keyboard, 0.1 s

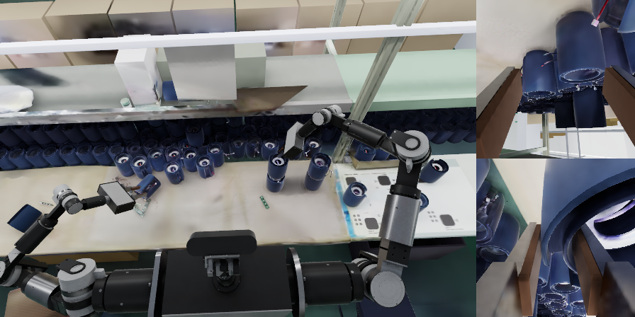R 163 1043 744, -42 90 10, -22 0 -98, 17. L -473 1105 591, 52 65 56, -71 -4 70, 43. Camera 1288, -2 82 57, 100 3 0

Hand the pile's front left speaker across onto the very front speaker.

R> x17 L> a17 f20 s6 i1 q2 l1 x1
